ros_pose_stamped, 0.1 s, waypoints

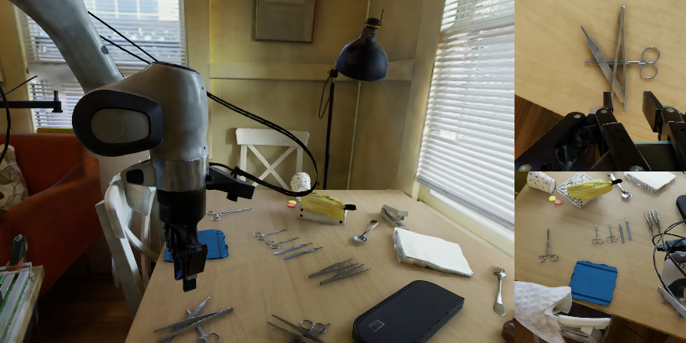R 361 -99 105, 0 0 -100, 13 -99 0, 31. Camera 252 -579 432, 43 86 -27, 90 -44 3
pose: {position: {x: 0.3613, y: -0.0986, z: 0.1048}, orientation: {x: 0.998, y: 0.063, z: 0.002, w: 0.000}}
gripper: {position: 0.0308}

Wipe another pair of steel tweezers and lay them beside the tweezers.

pose: {position: {x: 0.3720, y: -0.0994, z: 0.0953}, orientation: {x: 0.998, y: 0.056, z: 0.000, w: -0.001}}
gripper: {position: 0.0311}
